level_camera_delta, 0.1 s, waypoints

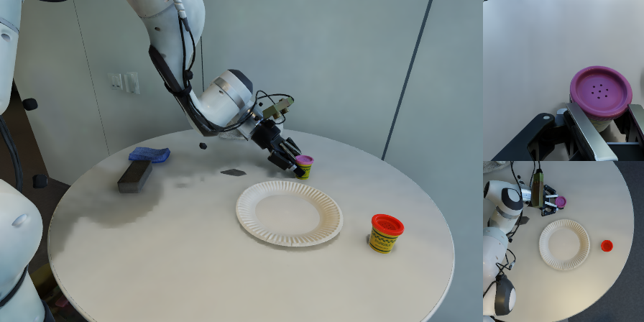R 177 315 611, 73 57 -39, -47 -1 -88, 38. Camera 339, 1 43 90, 100 -2 0

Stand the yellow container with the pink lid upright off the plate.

R500502500500500500536
